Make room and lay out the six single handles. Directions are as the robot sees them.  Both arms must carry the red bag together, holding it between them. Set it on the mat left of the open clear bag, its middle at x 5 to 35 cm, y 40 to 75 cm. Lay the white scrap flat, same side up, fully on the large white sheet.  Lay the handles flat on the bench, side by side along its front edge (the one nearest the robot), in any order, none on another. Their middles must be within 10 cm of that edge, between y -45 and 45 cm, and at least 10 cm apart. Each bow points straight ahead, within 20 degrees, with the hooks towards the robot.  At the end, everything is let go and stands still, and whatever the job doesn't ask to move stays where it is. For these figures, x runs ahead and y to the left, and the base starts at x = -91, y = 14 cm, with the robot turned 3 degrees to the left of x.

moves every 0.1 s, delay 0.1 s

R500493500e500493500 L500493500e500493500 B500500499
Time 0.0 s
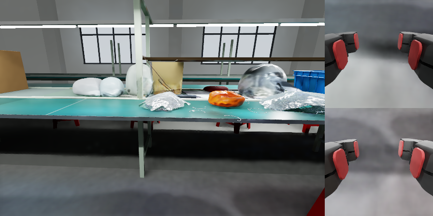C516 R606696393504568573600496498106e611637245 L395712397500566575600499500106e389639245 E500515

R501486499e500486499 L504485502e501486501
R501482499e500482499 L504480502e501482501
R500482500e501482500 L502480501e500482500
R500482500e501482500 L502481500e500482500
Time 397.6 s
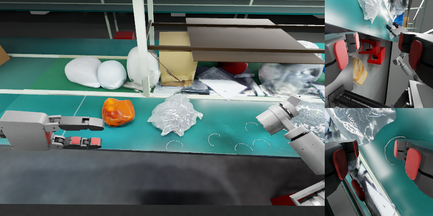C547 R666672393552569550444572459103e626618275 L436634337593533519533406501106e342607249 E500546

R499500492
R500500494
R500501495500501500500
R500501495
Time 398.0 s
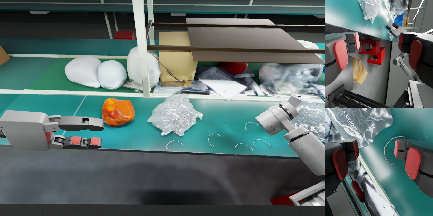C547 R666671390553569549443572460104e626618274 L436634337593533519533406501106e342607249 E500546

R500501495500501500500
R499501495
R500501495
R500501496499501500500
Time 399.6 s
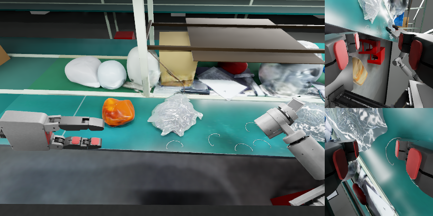C547 R666671385555569547442572462106e625620273 L436634337593533519533406501106e342607249 E500546

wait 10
R500493500
R500485500
R505479504500505508500
R510475509500509515500
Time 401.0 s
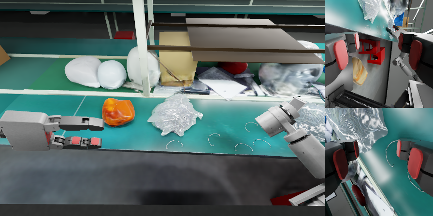C547 R666669384553573543438568462106e626616277 L436634337593533519533406501106e342607250 E500546

R497484512500509523500
R481497512499508529500
R463504510498505530500
R452504510499503529500
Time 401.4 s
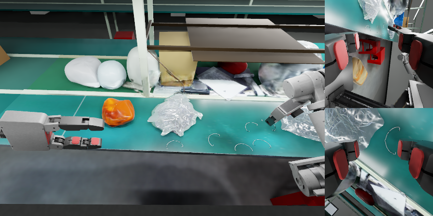C547 R661665389527588538413540470106e627605288 L436634337593533519533406501106e342607249 E500546

R447504508499501527500
R447503504499499524500e509486506
R447502502499499522500e510491502
R448501500499499521500
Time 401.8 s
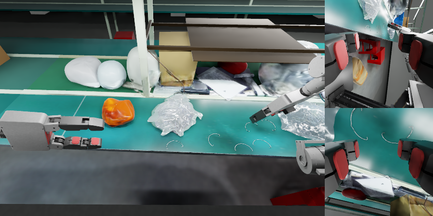C547 R638667390494593536405506468106e629599293 L436634337593533519533406501106e342607249 E500546

R446499499499499521500
R447498498499499521500
R448496496499500521500
R447494495499500521500
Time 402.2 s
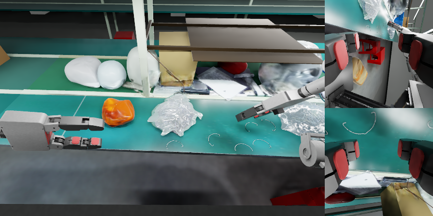C547 R616666389466587534408477467106e631598293 L436634337593533519533406501106e342607249 E500546

R448493493498501521500e508505493
R448492492497502522500e509507491
R450491491496503524500
R450489491496504525500
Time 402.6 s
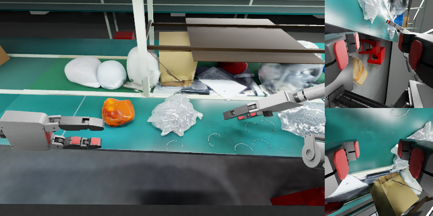C547 R594663386440573532420447470106e632601290 L436634337593533519533406501106e342607249 E500546

R454488491495507527500
R458489491493510529500
R470495493491513528500
R480499495490514526500
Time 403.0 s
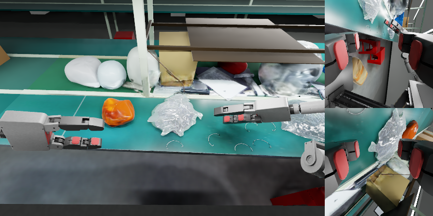C547 R577658383420548536445418486106e632610283 L436634337593533519533406501106e342607249 E500546

R493506497489514522500e502524472
R501510499489514518500e502521473
R505510500492511512500
R504508499495507507500
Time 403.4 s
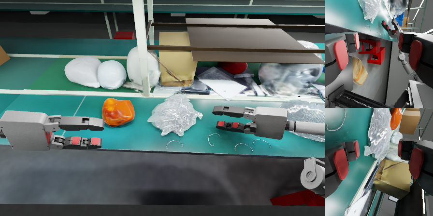C547 R577663381417532546468406508106e631618275 L436634337593533519533406501106e342607250 E500546

R502504500498503503500
hold
hold
hold
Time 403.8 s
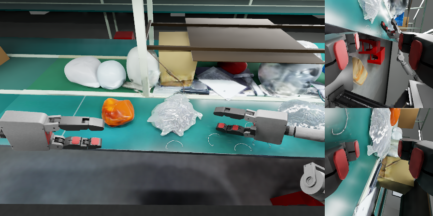C547 R577663381418531548470405510106e631620272 L436634337593533519533406501106e342607249 E500546

hold
R499505500
R498510500
R498510500
R498509501
R499508501
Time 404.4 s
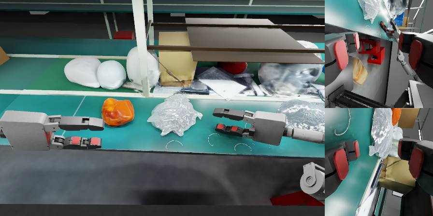C547 R576666382418530548471405510106e631620272 L436634337593533519533406501106e342607249 E500546

R500507500
R501504500
R500503500
hold
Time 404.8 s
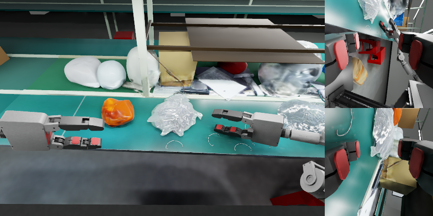C547 R576668382417530548471405509106e631620273 L436634337593533519533406501106e342607249 E500546

hold
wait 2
R500501499
R499502498
R498502494
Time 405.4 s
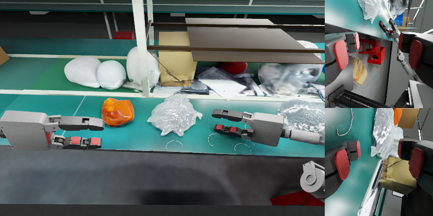C547 R576668382418530548471405509106e630620272 L436634337593533519533406501106e342607249 E500546

R497501492500501500500
R497501494
R497501494
R497500494499501501500
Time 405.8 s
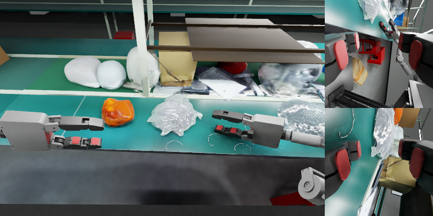C547 R576668380418530549470405508106e629623269 L436634337593533519533406501106e342607249 E500546

R497500493
R497501494
R497500495500501500500
R497500495
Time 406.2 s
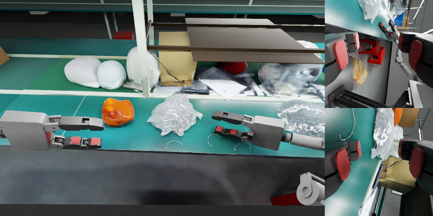C547 R575668378419530551470405509106e627625266 L436634337593533519533406501106e342607249 E500546

R497501494
R498500495
R498500495
R498500497
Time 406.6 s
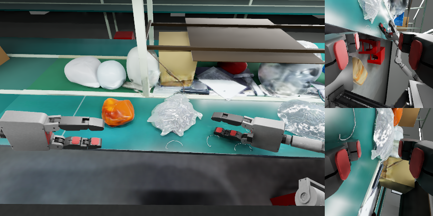C547 R574668376419530551470405509106e626627263 L436634337593533519533406501106e342607249 E500546

R498500497499501501500
R499500497
R498501496
R498500496
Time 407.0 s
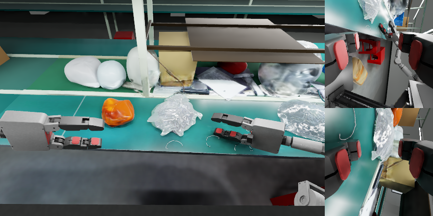C547 R574668375420530551471405509106e625628261 L436634337593533519533406501106e342607249 E500546

R498500495500501500500
R498500495
R498501496
R498500497
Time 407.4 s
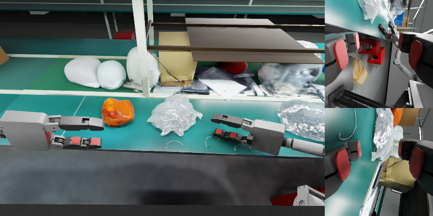C547 R573668374420530552471405509105e624629259 L436634337593533519533406501106e342607249 E500546

R498500497
R499501497
hold
hold
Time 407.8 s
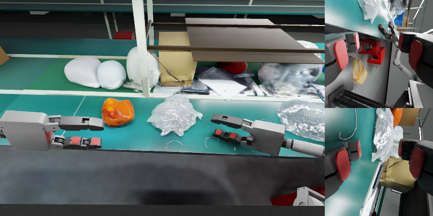C547 R573668373420529552471405509106e622630257 L436634337593533519533406501106e342607249 E500546

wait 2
R500500501499502500500
R502500502499504500500
R504500502500507500500
R505500503500510500500
R505502503500513500500
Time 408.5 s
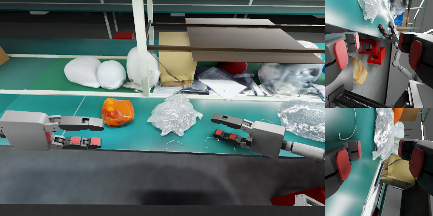C547 R574668373425530559473405514105e617633251 L436634337593533519533406501106e342607249 E500546

R507502503500514500500
R507502501500515500500
R507502501500515500500
R507502500500515500500
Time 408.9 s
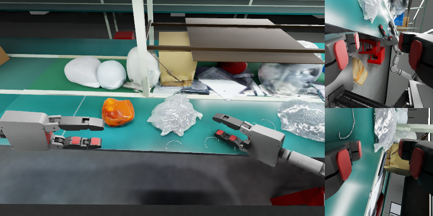C547 R576668374439530573477405519106e604637237 L436634337593533519533406501106e342607249 E500546

R507501500500515500500
R507502499500515499500e470496460
R507502499500515499500e474493459
R508502498500516499500
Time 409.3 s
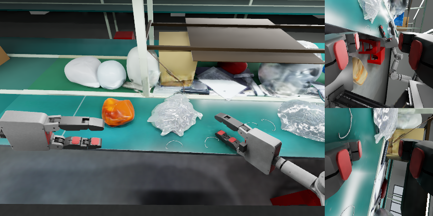C547 R579668374457530585481405524106e589636223 L436634337593533519533406501106e342607249 E500546

R507501497500516500500
R504501497500514500500e473485469
R502501497500513500500e496487462
R496501496500509499500
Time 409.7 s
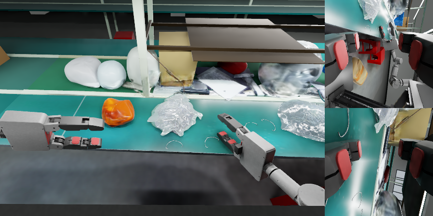C547 R582668374476530592487405528106e578631211 L436634337593533519533406501106e342607249 E500546

R493500495500506499500
R494500497500504500500e502494485
R493501497
R493501497
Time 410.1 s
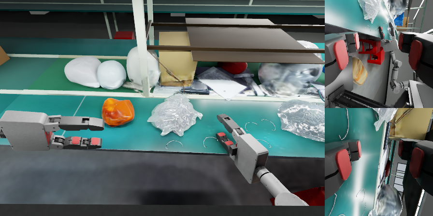C547 R579668372482530594488405528106e578628203 L436634337593533519533406501106e341607249 E500546

R493500498
R495500499e510500494
R495500499e512501494
R496501498
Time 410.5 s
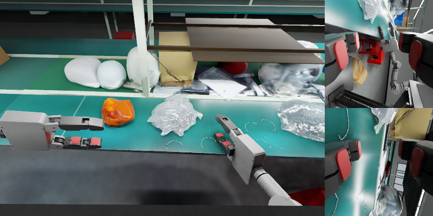C547 R577668372482530594489405528106e579627201 L436634337593533519533406501106e341607249 E500546

R495501498
R496500499
R496500499e508500496
R497500499e512501496
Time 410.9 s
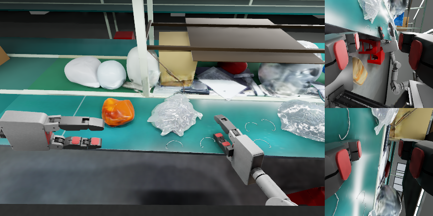C547 R575668371482530594489405528106e580627200 L436634337593533519533406501106e341607249 E500546

R498501499
R497500499
R496500499
R497500500e506500498
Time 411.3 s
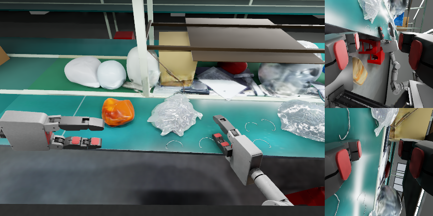C547 R574668371482530594488405528106e582627199 L436634337593533519533406501106e341607249 E500546

R497500500e508501498
R497500499
R496500499
R497500499
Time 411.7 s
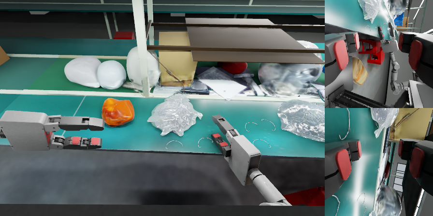C547 R572668371482530594488405528106e583627199 L436634337593533519533406501106e341607249 E500546

R498500499
R497500499e506501498
R497500500e508501498
hold
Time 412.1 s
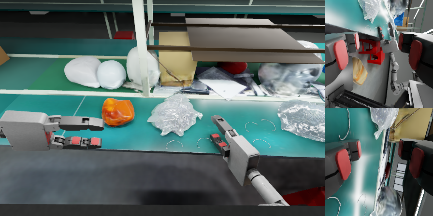C547 R571668371482530594489405528106e584627198 L436634337593533519533406501106e341607249 E500546

hold
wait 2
R499501500
R498500500
R495500499
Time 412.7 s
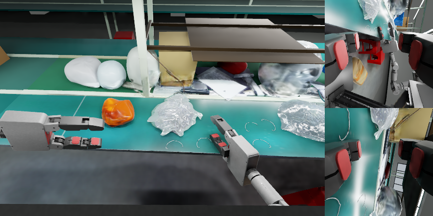C547 R571668371482530594488405528106e584627198 L436634337593533519533406501106e341607249 E500546

R493500498
R495501499
R495501499
R494500498e502499498
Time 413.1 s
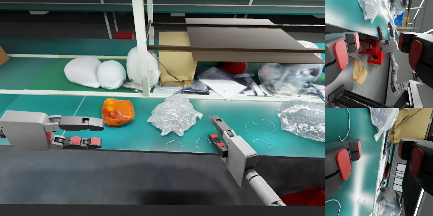C547 R569668370482530594488405528106e583626198 L436634337593533519533406501106e341607249 E500546

R493500498e503499498
R495501499
R496501499
R496500499
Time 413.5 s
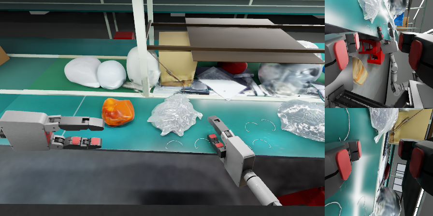C547 R567668370482530594487405528106e582626197 L436634337593533519533406501106e341607249 E500546

R495500499
R495500499
R496500499
R498501499e504501499
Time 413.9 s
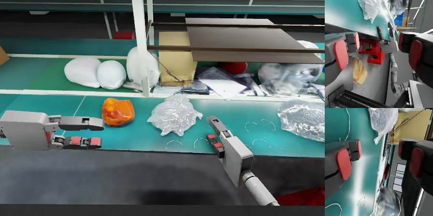C547 R565668369482530594488405528106e581625197 L436634337593533519533406501106e341607249 E500546

R497501499e505501499
R496501499
R496500499
R497500499
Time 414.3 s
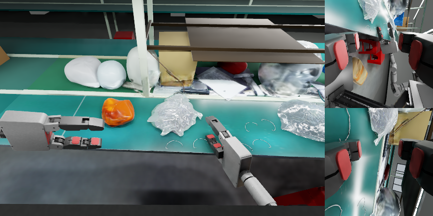C547 R564668369482530594487405528106e581625197 L436634337593533519533406501106e341607249 E500546

R496501499
R496501499
R497500500
R497500499
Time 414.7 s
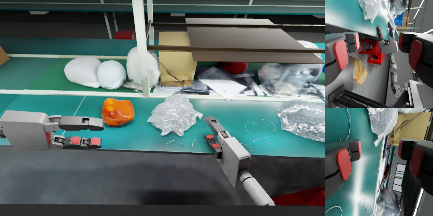C547 R563668369482530594487405528106e580625196 L436634337593533519533406501106e341607249 E500546

R497501499
R498501499e504501499
Re505501499
hold
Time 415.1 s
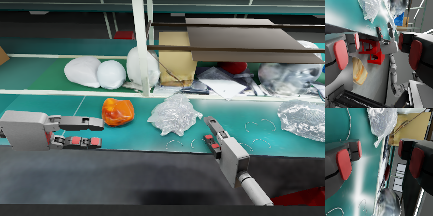C547 R561668369482530594488405528106e580625196 L436634337593533519533406501106e341607249 E500546

hold
hold
hold
hold
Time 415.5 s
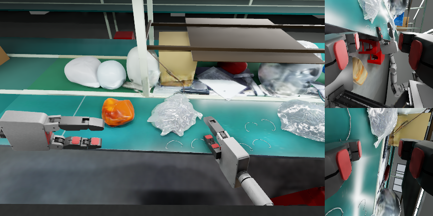C547 R561668368482530594488405528106e581625196 L436634337593533519533406501106e341607249 E500546

R499497500
R500495500
R503493499
R505492498501499500500
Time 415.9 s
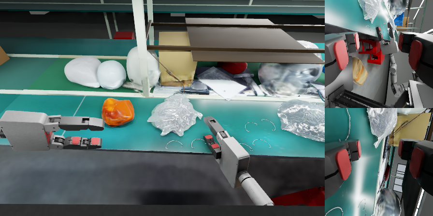C547 R561668368482531593488405529106e582625195 L436634337593533519533406501106e341607249 E500546

R509494495503498500500
R513496494503498500500
R511498495502498500500
R507499497e520502497
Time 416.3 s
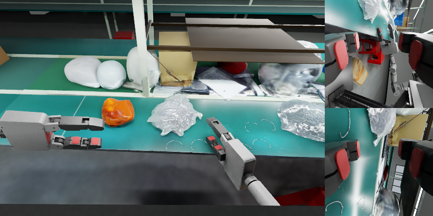C547 R566667366479528594487404526106e589625194 L436634337593533519533406501106e341607249 E500546

R503499499
hold
hold
hold
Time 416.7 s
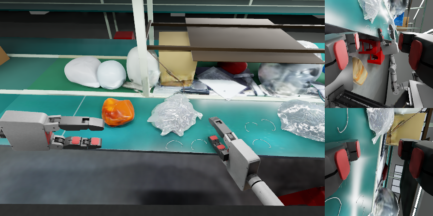C547 R567665366479527594488404525106e600626196 L436634337593533519533406501106e342607249 E500546

R497498505501493500500
R495498510501487500500
R493498514501478500500
R491497516500471500500
R497500511500475499500
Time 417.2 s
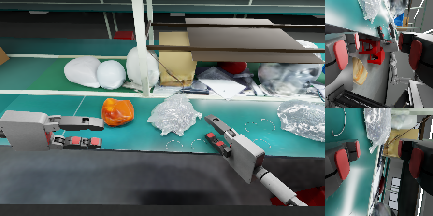C547 R561664370451526583482404519106e631624211 L436634337593533519533406501106e342607249 E500546

R501500505500482499500
R493498500500484500500
R494499498500485499500
R495500498501485499500
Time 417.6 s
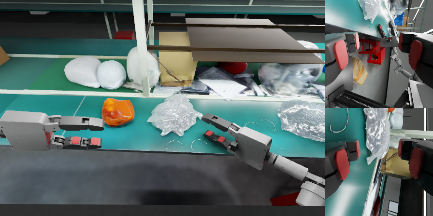C547 R559665371432526569477404514106e659609236 L436634337593533519533406501106e342607249 E500546

R494501497501485500500
R496502499501490500500
R496503499500496500500
R498506499
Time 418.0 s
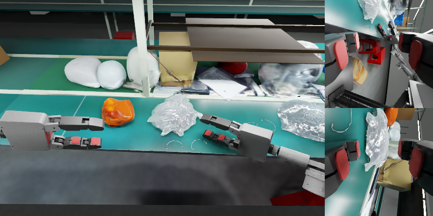C547 R558666371423526559475404510106e662603248 L436634337593533519533406501106e342607249 E500546

R499507499
R500506500
R499503500
hold
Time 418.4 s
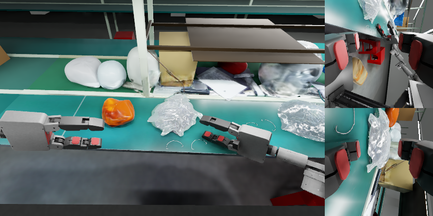C547 R557668370423526559476404511106e661604248 L436634337593533519533406501106e342607249 E500546

hold
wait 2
R499501498
R499500498
R497500496500499500500
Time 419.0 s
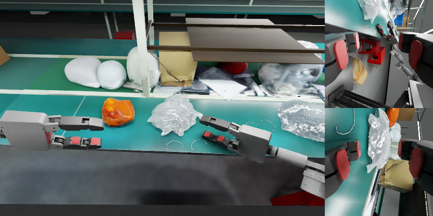C547 R557668370423526559475404510106e661604248 L436634337593533519533406501106e342607249 E500546

R496501494
R496501494
R497500495
R497501495500499500500
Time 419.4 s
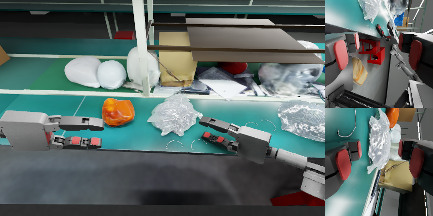C547 R556668368423526558475404510106e661604247 L436634337593533519533406501106e342607249 E500546

R497501496
R497501496
R497500496
R498500497
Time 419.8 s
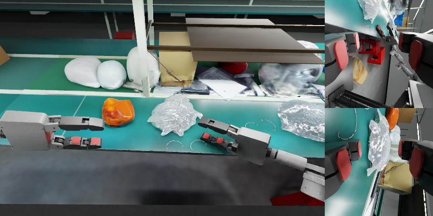C547 R555668367422526558475404509105e661604247 L436634337593533519533406501106e342607249 E500546

R499501498
R498501497
R498500497500499500500
R498501497
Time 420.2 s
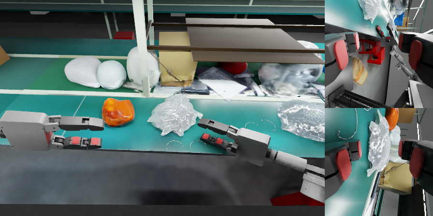C547 R554668366422526557475404509106e661605246 L436634337593533519533406501106e342607249 E500546

R498501497
R498500497
R498500497
R499501497
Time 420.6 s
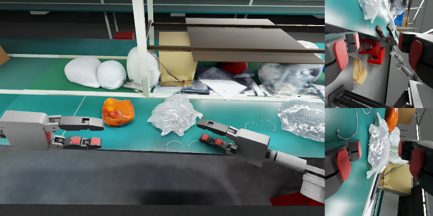C547 R553668365422526557475404509105e661605246 L436634337593533519533406501106e342607249 E500546

R499501497500499500500
R498501497
R498501498
hold
